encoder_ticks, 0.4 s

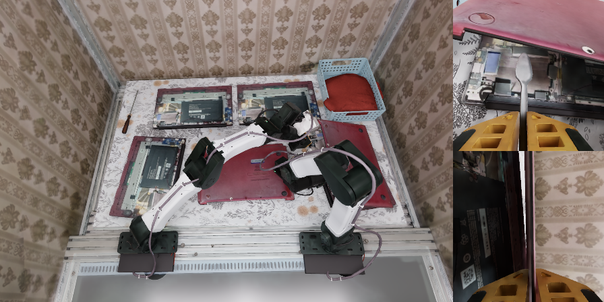R joints 32 100 36 -48 73 30, 238 -343 82, 41 -87 -27, 0 -29 96, 3. L joints -53 154 135 -24 23 11, 365 -266 66, 11 -77 -63, -96 -24 13, 5. Camera -181 -14 976, 49 5 -87, 1 -100 -5
2416,3186,2459,1501,2878,2394,3,1444,3798,3585,1770,2307,2169,5

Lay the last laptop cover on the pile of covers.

2432,3211,2484,1396,2949,2449,0,1445,3799,3585,1771,2309,2171,0
